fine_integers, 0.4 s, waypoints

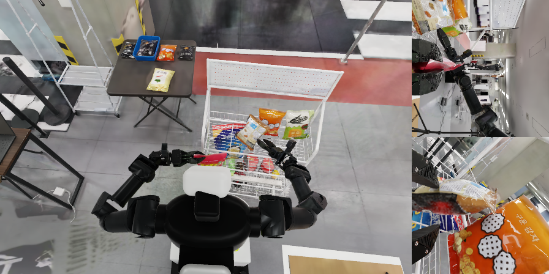R 582 -339 103, 82 53 -24, 31 -75 -58, 62. L 368 27 285, 6 -100 0, -100 -6 -3, 9. Camera -185 2 1409, 52 1 -86, 0 -100 -1
58166,-33914,10310,-20394,710,-13084,6176,36809,2741,28510,12358,-12059,12779,864

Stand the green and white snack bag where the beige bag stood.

59305,-39785,15216,-23148,1527,-13884,5598,36804,2749,28485,12367,-12064,12765,365
